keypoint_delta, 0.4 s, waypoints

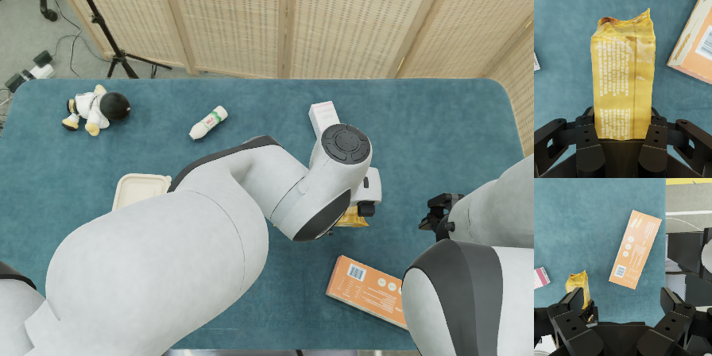R 245 549 93, 0 100 0, -7 0 -100, 85. L 118 767 223, 3 100 -2, -2 -2 -100, 46. Camera 867, 0 93 37, 100 0 0

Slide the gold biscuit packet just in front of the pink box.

L546534540495501508493499499
